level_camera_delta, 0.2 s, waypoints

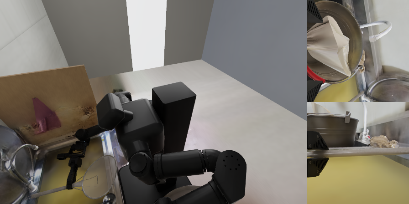R -521 968 360, 11 21 -97, -4 98 21, 15. L -240 735 72, -79 60 -11, -12 2 99, 108. Camera 1267, 0 62 78, 100 0 0

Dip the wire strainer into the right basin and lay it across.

R492508494499499500485
